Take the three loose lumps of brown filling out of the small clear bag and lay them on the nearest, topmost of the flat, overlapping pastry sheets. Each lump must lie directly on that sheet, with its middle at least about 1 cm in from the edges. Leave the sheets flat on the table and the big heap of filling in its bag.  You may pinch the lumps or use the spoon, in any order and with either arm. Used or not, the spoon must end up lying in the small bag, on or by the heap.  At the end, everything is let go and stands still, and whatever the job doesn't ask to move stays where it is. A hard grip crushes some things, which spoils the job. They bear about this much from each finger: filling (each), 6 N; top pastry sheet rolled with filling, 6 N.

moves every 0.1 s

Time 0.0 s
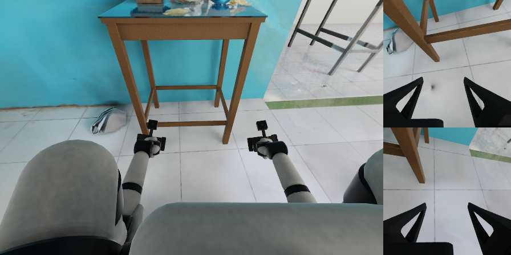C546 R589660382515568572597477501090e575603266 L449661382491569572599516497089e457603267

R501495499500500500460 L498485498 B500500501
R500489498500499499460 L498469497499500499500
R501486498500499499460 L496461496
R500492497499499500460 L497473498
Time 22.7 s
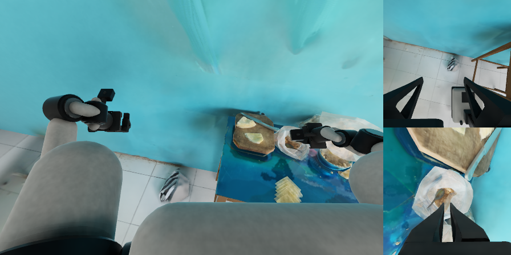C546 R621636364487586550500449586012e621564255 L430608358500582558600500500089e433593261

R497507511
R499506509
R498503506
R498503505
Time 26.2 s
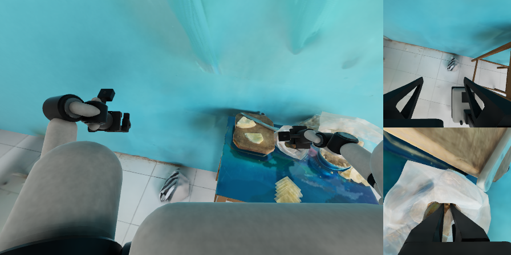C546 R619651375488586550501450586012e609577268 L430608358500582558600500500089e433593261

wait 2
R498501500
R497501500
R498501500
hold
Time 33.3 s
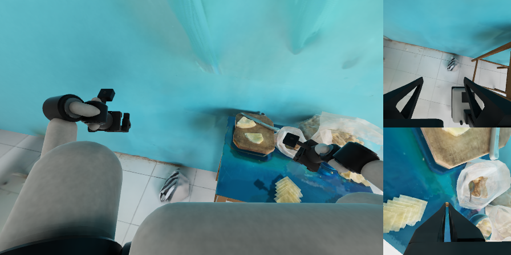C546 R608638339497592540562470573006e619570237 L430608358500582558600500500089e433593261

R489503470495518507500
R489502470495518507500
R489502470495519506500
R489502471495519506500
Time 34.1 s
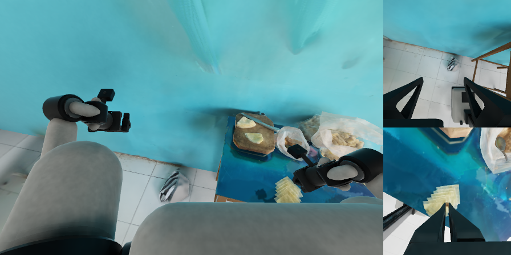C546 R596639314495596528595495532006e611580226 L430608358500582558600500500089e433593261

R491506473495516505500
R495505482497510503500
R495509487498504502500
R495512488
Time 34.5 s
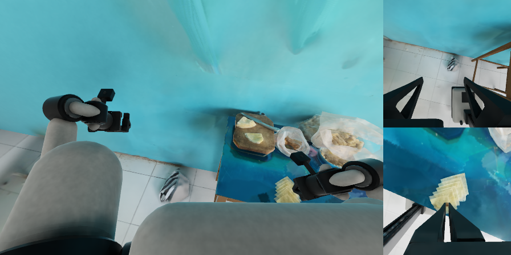C546 R594641308495597525598500520006e607585222 L430608358500582558600500500089e433593261

R495512488
R496510489
R497507491
R499506494
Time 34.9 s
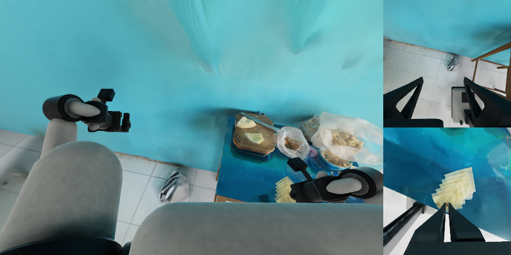C546 R592644305494597524598501520006e607583219 L430608358500582558600500500089e433593261

R500506495
R500507494
R499508494
R499507495
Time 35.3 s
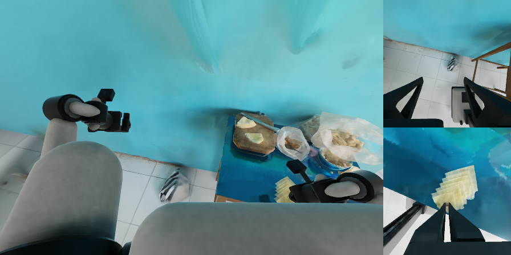C546 R591646304494597525598501520006e608582218 L430608358500582558600500500089e433593261

R499505496
R501503497
R501502497
R502502498
R501502498
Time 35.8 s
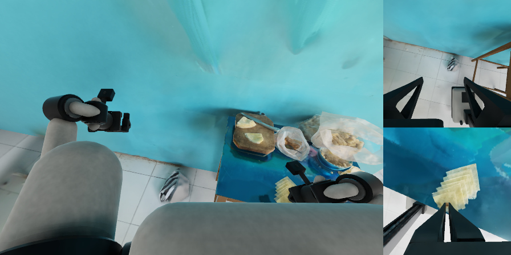C546 R591647303494597525598501520006e607582218 L430608358500582558600500500089e433593261

R502501498
R500501498
hold
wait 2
R501503501
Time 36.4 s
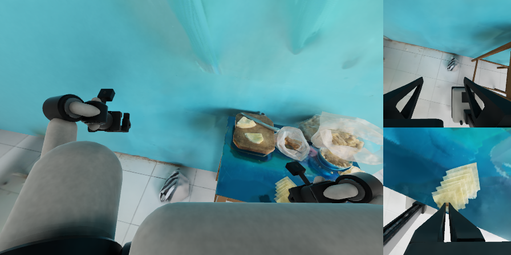C546 R591648303494597524598501520006e607582218 L430608358500582558600500500089e433593261

R502506501
R502505501
R503505501e494506499
R501507500e493508498
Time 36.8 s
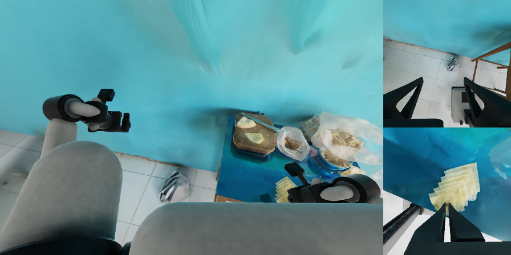C546 R592650303496597525598499521006e607583218 L430608358500582558600500500089e433593261

R499505501
R500504502
R501502501
hold
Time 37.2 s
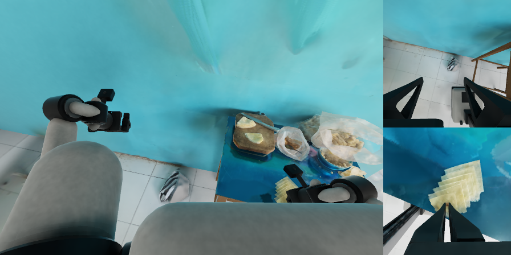C546 R592652303495597525598500520006e606584218 L430608358500582558600500500089e433593261

hold
hold
hold
hold
hold
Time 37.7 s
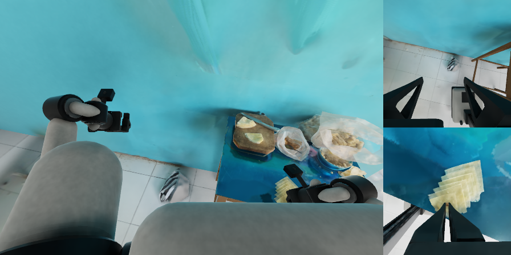C546 R592652303495597524598500520006e606584218 L430608358500582558600500500089e433593261

R500499501500500500514
R500499500500500500509
hold
hold
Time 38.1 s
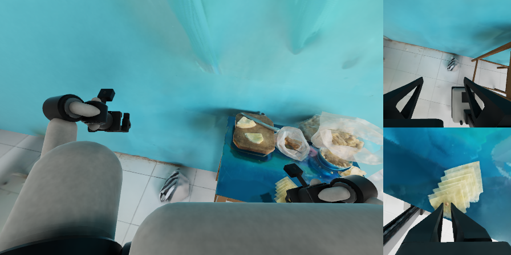C546 R592652303495597525598500520015e606584218 L430608358500582558600500500089e433593261

hold
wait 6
R500493500
R500486501
R502477504
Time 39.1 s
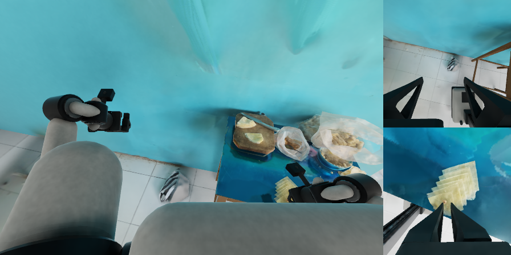C546 R592649303495597524598501520015e606584219 L430608358500582558600500500089e433593261

R501471507
R507473517502502498500
R509479522503503497500
R511486530504505497500
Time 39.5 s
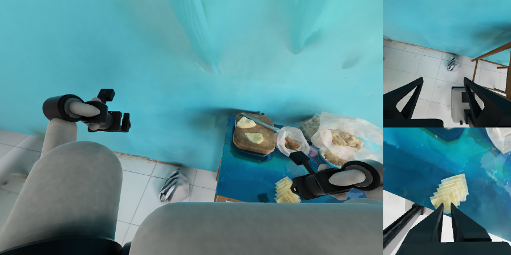C546 R594640309497596526598498518015e607585223 L430608358500582558600500500089e433593261

R515493534504507496500
R512495531505506497500
R513493532505506497500
R515496533504507496500
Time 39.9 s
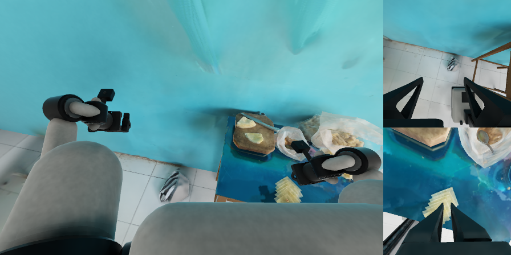C546 R599639320503595530599494511015e603592231 L430608358500582558600500500089e433593261

R515495537505508496500
R509495524504504497500
R509495523504504497500
R512498529504506496500e488508524
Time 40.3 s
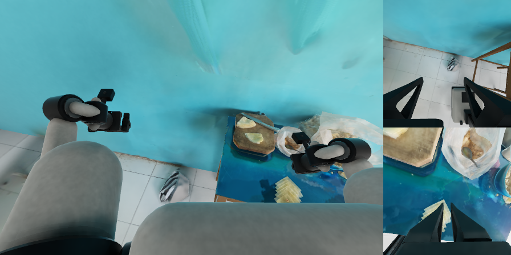C546 R605638332512593535599487501015e599596241 L430608358500582558600500500089e433593261

R514496537505508496500e485509531
R505495525504504499500
R507495525503504498500
R512497531504506496500
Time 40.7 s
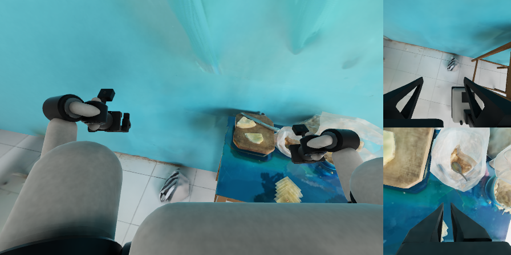C546 R609638342518591537598484493015e595598250 L430608358500582558600500500089e433593261

R515494538506507496500e486502531
R508494524504504497500e486504520
R503496524503504499500
R508498530503506497500
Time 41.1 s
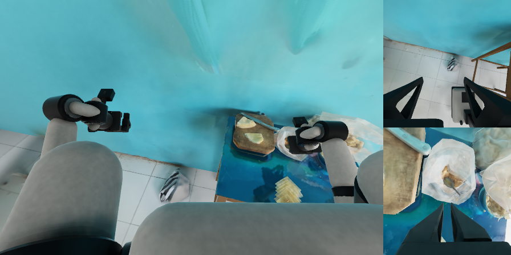C546 R614638353525588540597480484015e591599259 L430608358500582558600500500089e433593261

R511495529504505497500
R509495527505504497500
R509500524503504497500e484499521
R505501517502503498500e483502517
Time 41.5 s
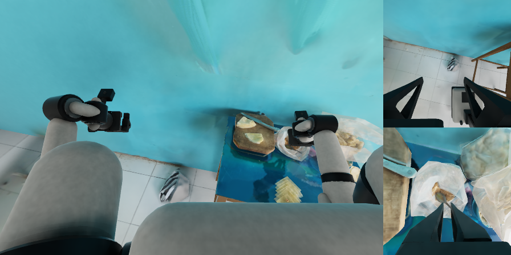C546 R620637362533585542594475477015e588597267 L430608358500582558600500500089e433593261

R499503515
R503506512
R505507509
R503504509
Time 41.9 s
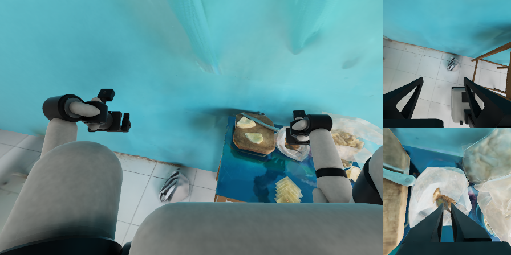C546 R621640366532585542594476475015e586597270 L430608358500582558600500500089e433593261

R502502507e492500507
R501502506e491501506
R497504506
R501504505
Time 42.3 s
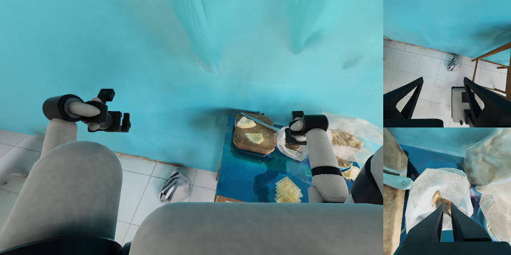C546 R622643367533585542594476476015e585597272 L430608358500582558600500500089e433593261

R502503505
R501502504
R500500504
R499498503
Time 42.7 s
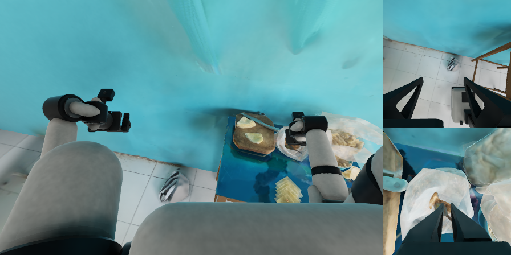C546 R623644368533585542594476475015e585597273 L430608358500582558600500500089e433593261

R499497503
R498498503
R498498503
R498498502
hold
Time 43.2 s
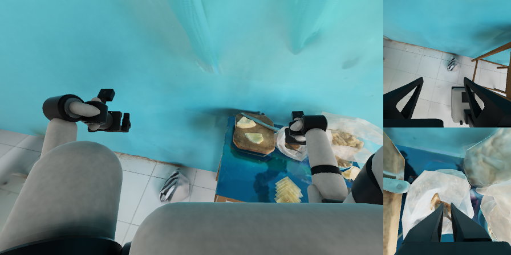C546 R623643368533585542594476475015e585597273 L430608358500582558600500500089e433593261

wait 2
R501504500
R502508500
R502508498
R501507499499499500500
